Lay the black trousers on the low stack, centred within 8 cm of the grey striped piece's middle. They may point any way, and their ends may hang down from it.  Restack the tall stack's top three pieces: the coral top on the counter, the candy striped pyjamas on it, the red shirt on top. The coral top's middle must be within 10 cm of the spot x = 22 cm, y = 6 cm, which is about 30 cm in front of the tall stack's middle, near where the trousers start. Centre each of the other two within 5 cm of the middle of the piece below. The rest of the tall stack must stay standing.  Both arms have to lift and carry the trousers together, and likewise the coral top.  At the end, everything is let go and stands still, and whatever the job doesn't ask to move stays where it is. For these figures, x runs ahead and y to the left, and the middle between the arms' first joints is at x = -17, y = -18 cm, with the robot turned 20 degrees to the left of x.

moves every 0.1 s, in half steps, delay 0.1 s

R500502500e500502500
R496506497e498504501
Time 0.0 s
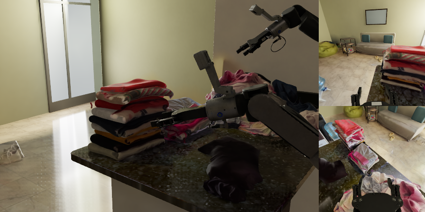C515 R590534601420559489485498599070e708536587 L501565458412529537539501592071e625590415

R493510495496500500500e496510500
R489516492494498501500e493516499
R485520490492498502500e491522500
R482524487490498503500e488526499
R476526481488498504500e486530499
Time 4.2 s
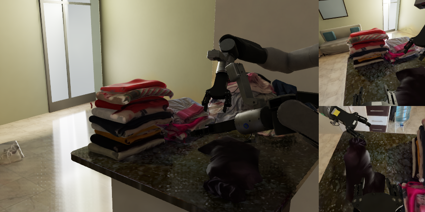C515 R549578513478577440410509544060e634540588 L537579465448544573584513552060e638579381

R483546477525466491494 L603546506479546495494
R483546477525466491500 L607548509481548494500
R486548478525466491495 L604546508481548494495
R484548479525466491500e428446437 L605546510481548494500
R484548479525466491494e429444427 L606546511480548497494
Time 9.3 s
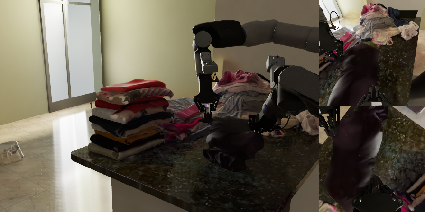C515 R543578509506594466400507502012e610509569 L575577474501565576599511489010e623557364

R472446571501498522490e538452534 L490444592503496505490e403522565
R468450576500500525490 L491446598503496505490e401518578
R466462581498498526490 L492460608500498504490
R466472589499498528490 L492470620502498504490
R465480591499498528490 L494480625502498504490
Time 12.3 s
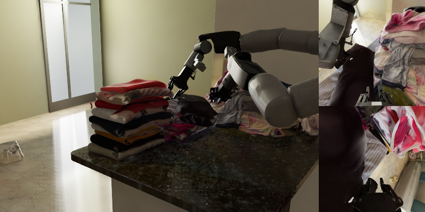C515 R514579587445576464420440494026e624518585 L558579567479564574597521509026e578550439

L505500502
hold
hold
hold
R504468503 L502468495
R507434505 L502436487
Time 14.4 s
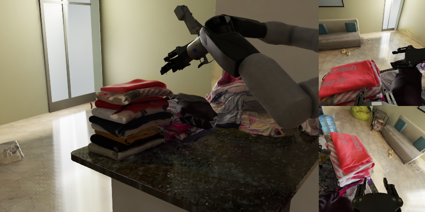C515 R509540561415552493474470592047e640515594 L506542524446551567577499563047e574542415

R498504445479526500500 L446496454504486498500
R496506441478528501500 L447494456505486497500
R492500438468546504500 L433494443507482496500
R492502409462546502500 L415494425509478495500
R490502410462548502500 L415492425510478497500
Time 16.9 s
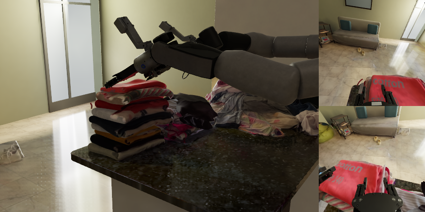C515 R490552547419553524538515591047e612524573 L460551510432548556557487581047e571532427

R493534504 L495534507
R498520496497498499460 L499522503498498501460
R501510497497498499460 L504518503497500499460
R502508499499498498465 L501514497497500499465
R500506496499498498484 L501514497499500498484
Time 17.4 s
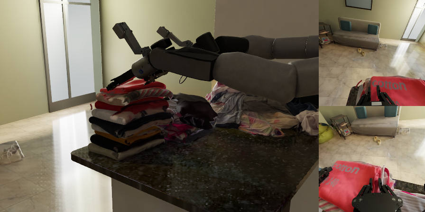C515 R489555548419553525538516591012e612526572 L459554511431547555557487581011e571532430

R500506491499498498489 L502512499499500498489
R502504490499498498489 L502512499499500498490
R500504491500498500489 L502510499499500498490
R500484491 L503490501
R500464491 L504468503
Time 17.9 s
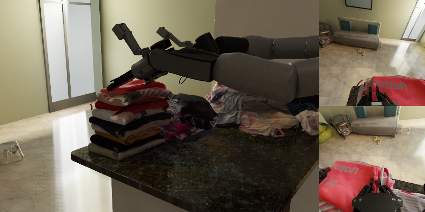C515 R489555548419554525538516591012e611525572 L459554511431548555557487581011e571531430

R498442492 L503444505
R494430494 L502428508
R495422496 L500414509
R496418497 L499410507
R496444502 L498438505
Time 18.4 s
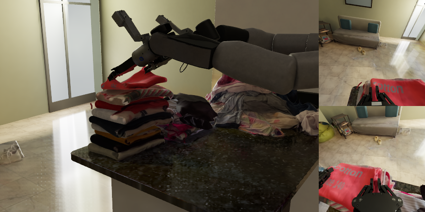C515 R489543546420555524537515592012e610521571 L460544511433550554557488581010e571527431

R496472502 L497466504
R499492503 L498486501
R499492503 L499486503
R500492504 L499486503
R500492504 L499486503
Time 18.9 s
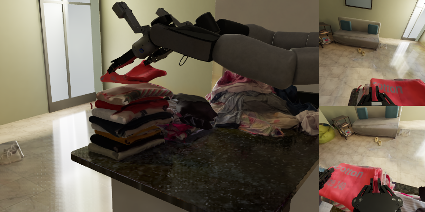C515 R488539546419554523537516592012e610519570 L460539511432549555557488581010e570524431

R499494503 L498488501
R501496502 L498490501
L498494501
hold
hold
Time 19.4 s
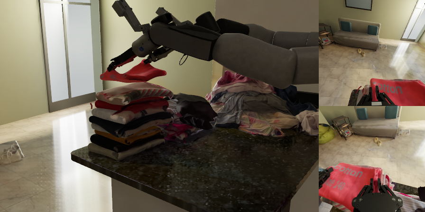C515 R488538546419554524538516591012e610518571 L460538512432548555557487581010e570525430

hold
hold
R524494478496496500490 L527496479502498499491
R547490457490494503490 L555492455505496497491
R566496437487494505490 L575498433509494495491
R576506430486494503490 L585504425509494495491
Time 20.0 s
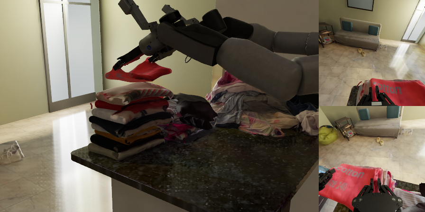C515 R496536539417553519535522591012e613520574 L469536504431548554553483583010e572532419

R578512429486492503490 L587510426509496495491
R577516432487492505490 L586514427509494495491
R576532434486492503490e524508524 L584528428509494495491
R573542434486492503490e520504521 L582540429507494496491
R570554440489492501490 L575554428507494496491
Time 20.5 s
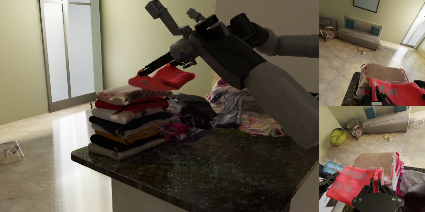C515 R515540522414551508529536589012e618524580 L491540486430546555548474584010e582549398

R568562441489494501490 L575564433506494494491
R564582445489496501490 L568580436504494495491
R558592451491494500490e510528506 L563588444504496495491
R553606458492494498490e509528504 L555602450503496494491e583536440
R544606463493496499490 L551606455503496496491e584530449
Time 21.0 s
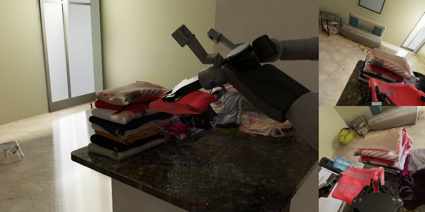C515 R529555510412548500524544587012e621530582 L506556473429545555544467584010e598558381

R541610467495496498490 L548612463502496495491
R539612468495496498490 L544612463502496495491
R532608474495498498490 L537606471
R527604479 L530602475500498496491
R522596486498498496490 L524594481
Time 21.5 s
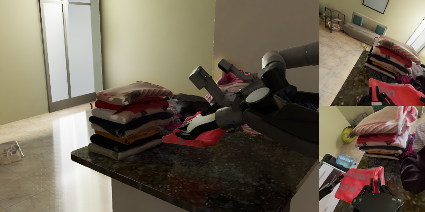C515 R538582502411546496521549585011e623541580 L516582465428543554541463584010e615562370

R517588489 L518590483
R514580492499498498490 L515580485
R512576493 L514576488500500496491e525518505
R509566500 L509564491e520520508
R506554503 L503552494
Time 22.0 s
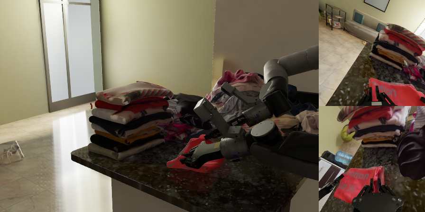C515 R540598500412547494520550584011e624549578 L518598462428544554540463584010e621564369

R502530504499500498521 L503530496499500498522
R503514501499500498521 L505516502499500498522
R501506502500500500517 L506508503499502498518
R499504503 L506508503
R499504503 L505506502
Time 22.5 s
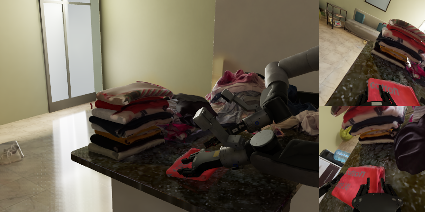C515 R541603500412548493521550584031e625551577 L518603461428544553539462584031e623566370

R499504503 L505508502
L503504501
L503504501
hold
hold
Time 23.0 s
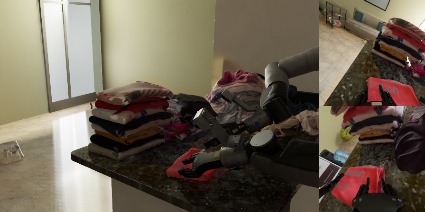C515 R541603500412547493521550584031e625551577 L518603461428545554540463584031e622566370

hold
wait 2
R498468501500500500505 L498468501500500500505
R496436502500500500505 L496436502500500500505
R486402512501502502507 L481400510500500504507
R477392521504502500505 L471390518498502505505
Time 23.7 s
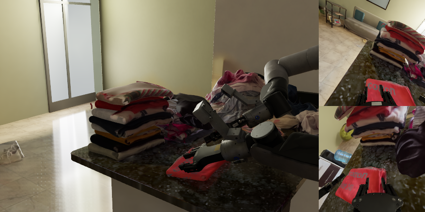C515 R541594501413548494521549584037e624546579 L518595462429546553539463584037e619564370

R472386524505504502506 L464380522498502505506
R470382525505504504500 L462378522498502505500
R468388529507502501505 L457380530499504507505e439508546
R462388536509504500500 L452382537498504508500e429508558
R456394544510506502500 L446392543497504506500
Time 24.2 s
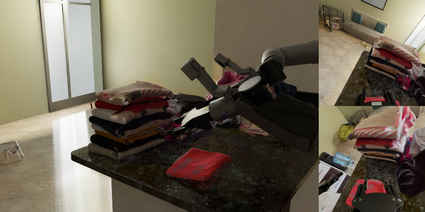C515 R534568508414551498524544587045e622534582 L509569468430547553542467585045e606563378

R451404549513508500500 L440398548495506507500
R448420555515510499500 L436416555493508508500
R444426553517508498500 L435426560491508509500
R444442557520510496500e484436488 L429442567490510510500
R442450561520510496500e483436484 L425450572490512510500
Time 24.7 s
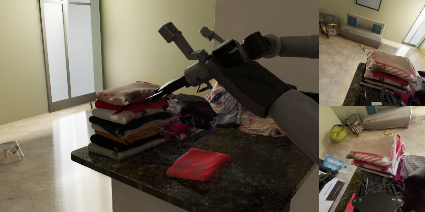C515 R522552519416553510530532590045e619524581 L495552480430547554549476584045e589558392

R438458563522510495500 L423462573487512509500
R436462563522510495500 L420464575485512510500
R462478536514506497500 L452476546491506505500
R488490511 L485486515
L498496501
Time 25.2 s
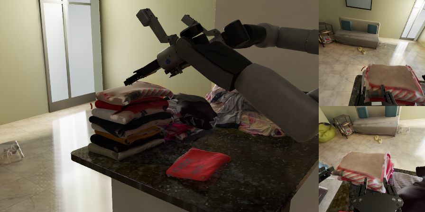C515 R510545532419553524537516591045e616514577 L479545494432548555557488581045e576545408

hold
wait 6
R475512518 L476512519
R451524535 L454524538
R447534542 L451530540
R455536535499500498500 L456530533
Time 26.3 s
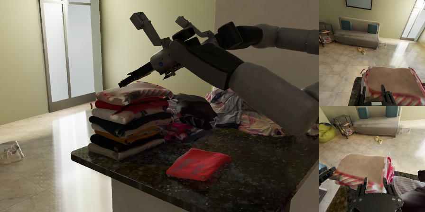C515 R502548537419553524537516592045e615515576 L472548500432548556557487581045e574543413

R463536529 L462530527
R468534529 L467530527
R471536522 L471530522
R474536519 L475530518
R485536510 L484530508
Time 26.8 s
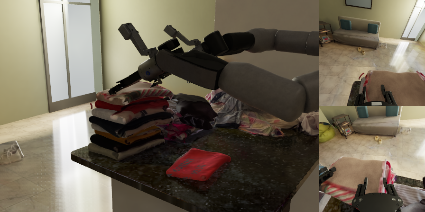C515 R494555543419553523537516592045e613518575 L464556506432548556557487581045e573540422

R496536505 L493530504
R500524500499498498460 L498520501498498501460
R500510500499498498460 L500512500498498501460
R501504502500500500468 L500510496499498498467
R501504497500500500487 L506510503501502497485
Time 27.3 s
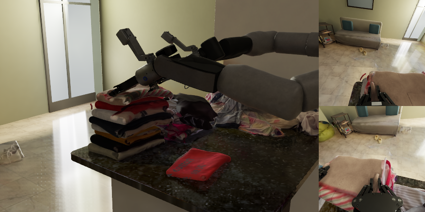C515 R493559545419554523537516592013e613520575 L462558506430547554556489582011e573540424

R501506497500500500488 L506508506501502497490
R501504497500500500488 L506508506499502498490
R501504497502498499488 L506506506499502498490
R501484497 L506486508
R500464496 L506466508
R498442496 L505444509
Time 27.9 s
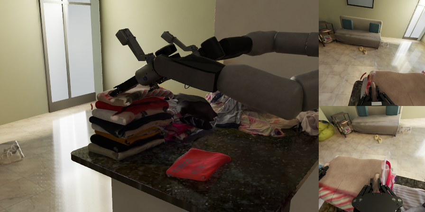C515 R493558544420555523536515592012e613519575 L463558506431549553556488582011e572538424

R495430496 L502430508
R496424497 L497420504
R496422497 L495416498
R496446500 L493440495
R498474501 L491470491
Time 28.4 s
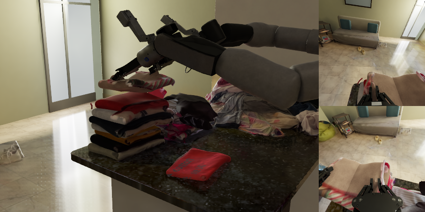C515 R493544543419554523536515592012e613514574 L464544508433549555557488581010e571533425

R501494502 L494488492
R499494503 L494490492
R499494503 L492490493
R499494503 L491490491
R501496502 L494490494
L495492496
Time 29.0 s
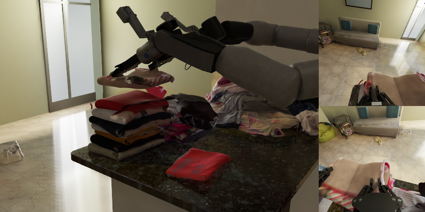C515 R493542544419554523536515592012e613513574 L464543508432549555557488581010e571532425

L496496497
L498498496
hold
hold
hold
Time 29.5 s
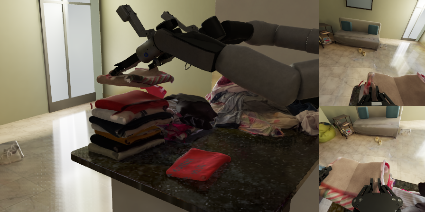C515 R493542544419554523536515592012e614513575 L463542507431548555556488582010e572535423

hold
R523496479494500501490 L525498475504498498491
R545492458488498504490 L551496452507496496491
R564496441487494505490 L573500434511494494491
R575504437485494506490 L587504429511494494491
R576514434485494506490 L588512428511494494491
R574520435486494503490 L585518430511494494491
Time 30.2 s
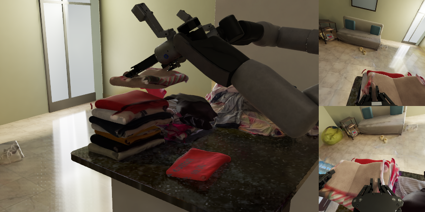C515 R508541529415552513532529590012e618515579 L481541491430547554550479584010e578548407

R573534436486494503490 L584532432511494494491
R571542437486492503490 L582542433509494495491e563548414
R568560441488492502490 L578558438509496495491e570538410
R566568445488494502490 L573568438506496494491
R559584450489496501490 L568582445506496494491
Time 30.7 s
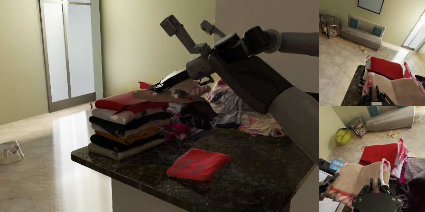C515 R524549515413549503526540588012e621521582 L499550476429545554545470584010e592560390

R553592456491496500490e498528496 L562590451504496495491
R547604461493496499490e497530495 L557602458503496494491
R541600462494496501490 L551604464503496494491
R536602470495496498490 L543604470502498495491
R531598472495496498490 L538600473502500495491
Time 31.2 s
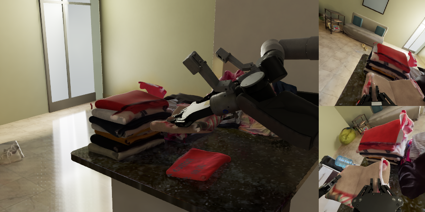C515 R536573505412547497523548585012e620530581 L513574465428544554541464584010e613566375

R525590480 L528590480e555514484
R519584485497498499490 L523582483501498497491e545516494
R512576489 L518576491
R513576491 L516574492
R508562494 L512564496
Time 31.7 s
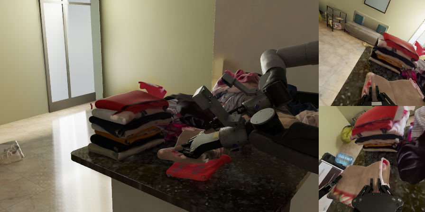C515 R540590502412547495522550584012e620539579 L517591460427543553540463584010e623567371

R505552497 L507554501
R501528497499498498521 L506532503503502496523
R501512497499498498521 L508516507503502496523
R499500498498498501517 L509508509501502497518
R500502500 L506506506
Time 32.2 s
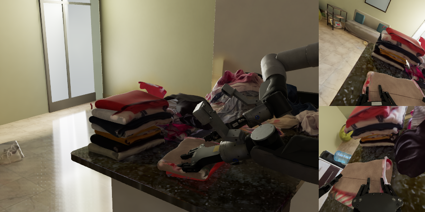C515 R541598501412547494522550584031e620543577 L517598459427544553539463584031e625568371

L506504506
L505504504
L504502503
hold
hold
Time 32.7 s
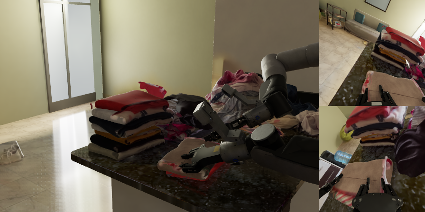C515 R541598501412548494521550584031e621543578 L518599460428544553539463584031e625568371

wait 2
R496468502501500502505 L499470503499500498505
R496436505503500501505 L496436505500500500505
R483406516504502500508 L474400514500502504508
R470396525504504500505 L459392522496502505505
R461394532508504502507 L449386532495504507507
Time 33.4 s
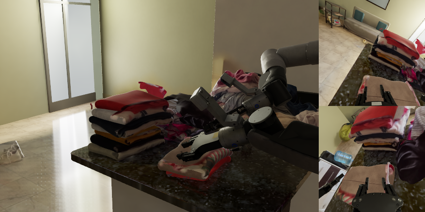C515 R539584503413549496523548585040e621536580 L515586463430547553539464584040e618568374

R461398537510504502500 L447390537498504508500
R456406544512506501506 L439402544495506507506e420502563
R448408551513506500500 L434408551493508508500e412494572
R441422559517508498500 L427418559491508509500
R437428561519510497500 L424428561490508510500
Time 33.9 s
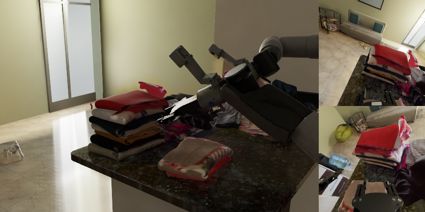C515 R529565513414551503526539589047e620524582 L503565473431548555546470584047e601567387

R438442563520512496500e485444485 L420440567490508510500
R435448562520510496500e483446482 L417450569490510510500
R435458564524510494500 L417460574487512509500
R435464564524512494500 L414466573485510510500
R462478539514508497500 L447476542490506507500
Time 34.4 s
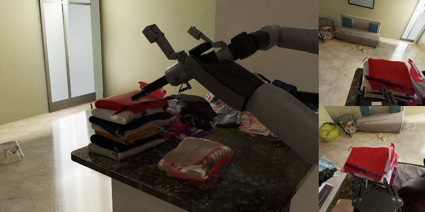C515 R513554529418554520535520591047e617514579 L483554491433548556556484581047e582556403

R489490513 L482486512
L495496496
L495498496
L495498496
L497498495
L498496496
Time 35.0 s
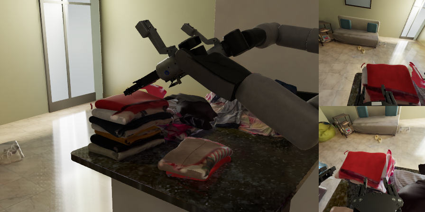C515 R510552532419553524538516591047e615512577 L479553494433548556558487581047e578550408

hold
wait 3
R474512519 L474510519
R448524539 L449522536
R443532546 L449532545
R451536540 L455530540499498498500
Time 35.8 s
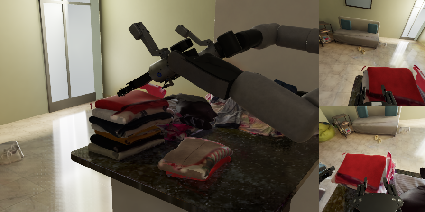C515 R504554536419553524538515591047e615513576 L472555498432548556558487581047e576547412

R458536532 L461530532
R463536529499498498500 L467530531
R468534524 L470532525
R471534522 L474532523
R482536512 L485534515
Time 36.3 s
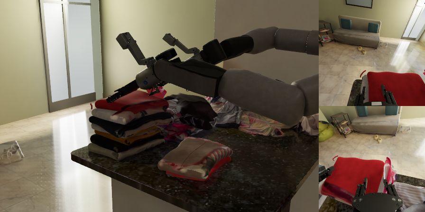C515 R494562544419554524537516592047e613516574 L462562505432548555557487581047e573543423

R491536505 L495534507
R498522501500500500460 L500522504500500500460
R500510500500500500460 L502514504500500500460
R500506500500500500466 L502512499499500498465
R499506498500498500485 L504512500499500498484
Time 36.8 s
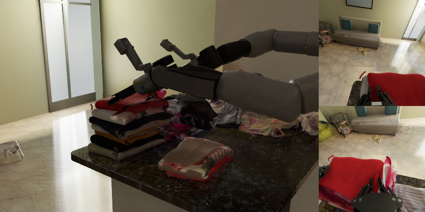C515 R492566546419553525538516591013e612519573 L460565506431547555556488582011e573542426

R501508497500498500488 L507510505499502498490
R503508496499498498490 L507510505501502497490
R503508496499498498490 L505510504501502497490
R501506497499498498491 L505508504
R500486496 L505486504
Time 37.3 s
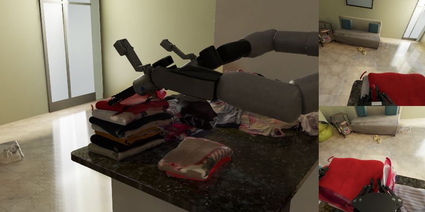C515 R492566546419553524537515592010e612518573 L460566506431547555557487582011e573542426

R500466496 L506466506
R498442496 L503444505
R496428497 L500430504
R495416498e503482501 L496416502
R496414500e502482499 L493412499
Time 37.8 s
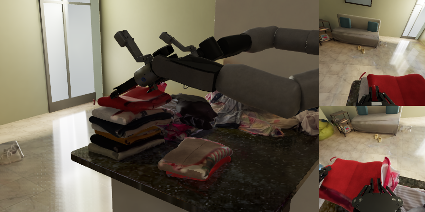C515 R492557544420555523536515592010e612515573 L462557507433550555557487581011e572539426

R496442502 L493438499
R496470505 L492466498
R498486505 L495488496
R498488505 L495488496
R498488505 L494488497
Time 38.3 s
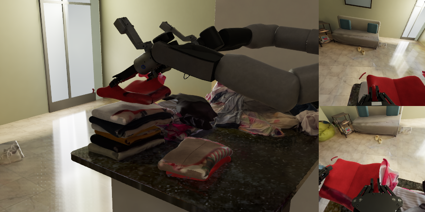C515 R492551544419555522536515592010e613514573 L462550508433549556558487581011e572535427

R498488505 L493488495
R498490505 L495490496
R497492504 L497492499
R499496503 L499496498
hold
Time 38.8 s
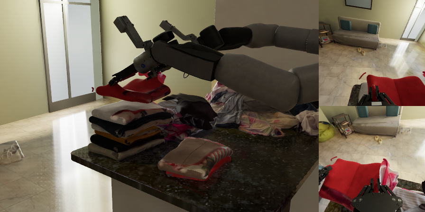C515 R492550544419554523536516592010e613513574 L462549508432548556557487581011e572536426

hold
hold
hold
R524494481495500503491 L526498477501496497490
R546490459491498505491 L555494455503494496490
R568496441487494505491 L578496438507494496490
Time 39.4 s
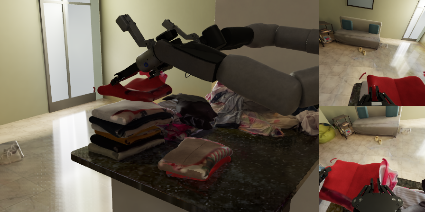C515 R495549542418553522537518591010e614513575 L465548504431548554555486582011e573539423

R578502433485492506491 L588502431511494494490
R579512431486492503491 L589510430511494494490
R577520432486492503491 L588514431511494494490
R577530432484492504491 L589524430511494494490
R579538431486492503491 L588532428509494495490
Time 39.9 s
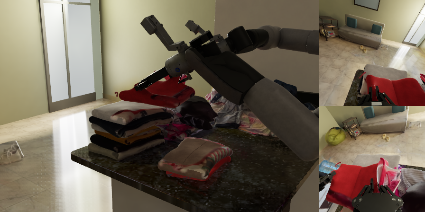C515 R515550524414550510530533589010e619517581 L488550485430547554548475584010e585559403

R575550433486492503491 L586548431509494495490e575544412
R573558436486492503491 L581554436509494495490e581532409
R569576443488494499491 L573570438504494495490
R562584446490494498491 L568578445506496494490
R554588453490494498491 L561584454506496494490
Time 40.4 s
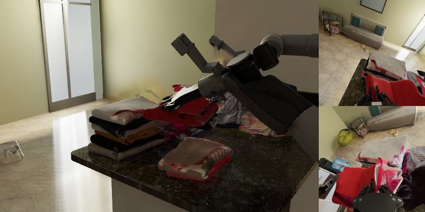C515 R531563510412547501524545586010e621524582 L507563469429545554542467584010e604568384

R549588460492494498491 L553586458504496495490
R538584466495494498491e494530489 L545582469
R531580470495494498491e492526489 L536578474502498495490
R524574478 L528572480e552508486
R520570482497498499491 L521570484e545510492
